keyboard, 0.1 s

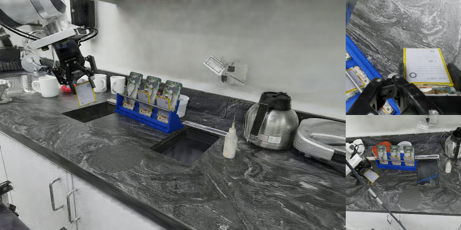R -291 195 734, 39 90 -18, -92 39 -7, 64. Camera 324, 2 34 94, 100 -7 0

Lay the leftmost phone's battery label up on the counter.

> a6 f5 s6 k3 q2 l1 x40
